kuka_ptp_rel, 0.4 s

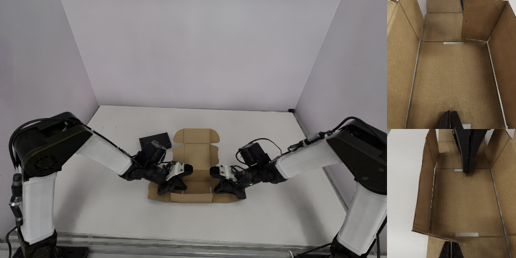R joints 39 104 43 7 -38 -40, 229 -85 35, -2 77 -64, 100 3 0, 0. L joints -43 114 50 15 33 32, 251 40 15, 3 -77 -64, -100 -3 -1, 0. Camera -172 1 675, 75 1 -66, 2 -100 1

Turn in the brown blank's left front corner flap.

R: PTP_REL {A1 0.01, A2 -0.08, A3 0.13, A4 -0.16, A5 0.00, A6 -0.02}
L: PTP_REL {A1 -0.07, A2 -0.06, A3 -0.11, A4 0.08, A5 -0.04, A6 -0.06}
